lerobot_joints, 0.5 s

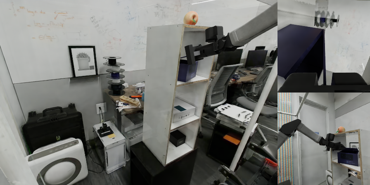R joints -10 129 94 15 -9 -100, 644 -132 145, 94 -1 -33, 33 12 94, 2. Camera 88 553 239, 79 -48 -38, -51 -86 3
{"j1.pos": -10.2, "j2.pos": 128.6, "j3.pos": 93.8, "j4.pos": 15.4, "j5.pos": -8.9, "j6.pos": -99.9, "grip.pos": 3}

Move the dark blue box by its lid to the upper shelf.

{"j1.pos": -9.9, "j2.pos": 128.8, "j3.pos": 94.4, "j4.pos": 14.4, "j5.pos": -8.2, "j6.pos": -99.7, "grip.pos": 49}
